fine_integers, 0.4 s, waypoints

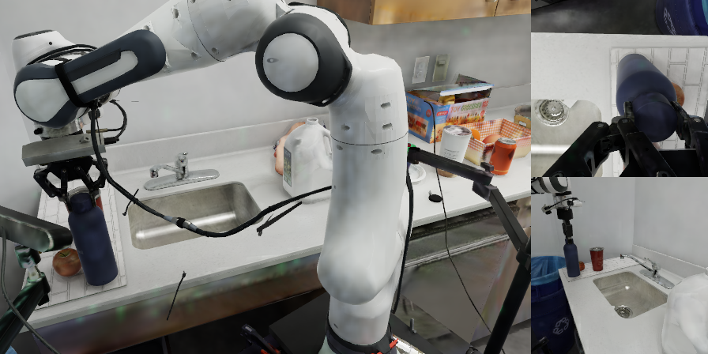R 472 359 218, -1 0 -100, 23 97 0, 42. Camera -328 443 675, 71 -50 -49, -58 -82 -1
47173,35876,21789,-3571,-31118,-5,4195

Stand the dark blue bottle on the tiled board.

47374,35724,21048,-3583,-31210,59,6168
